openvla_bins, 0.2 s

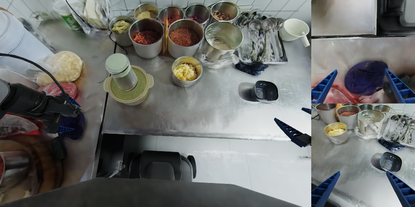R 454 42 387, -23 -53 82, 94 -33 5, 101. L -368 62 529, 23 35 91, -5 93 -35, 101. Camera 613, -4 -30 -95

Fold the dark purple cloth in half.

128 128 128 128 128 128 255 109 122 122 124 113 135 255
